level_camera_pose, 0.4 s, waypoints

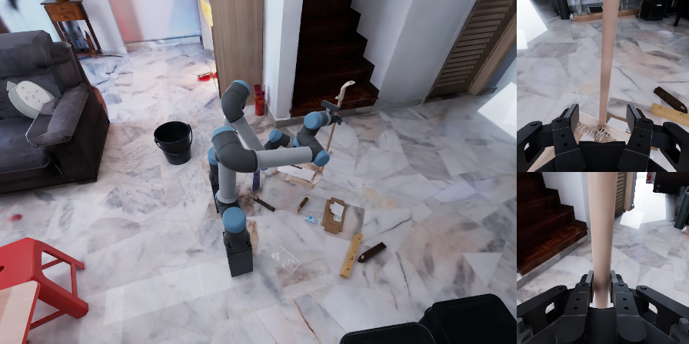R 417 832 1197, 60 41 69, 75 3 -66, 17. L 339 1136 1231, 86 51 -2, -5 3 -100, 55. Camera 1653, 0 73 69, 100 0 0
R604708549560541569575503434017 L585784558586551498495503400055

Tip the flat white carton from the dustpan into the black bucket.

R604708549560541569575503434000 L605797556583547529529507405055
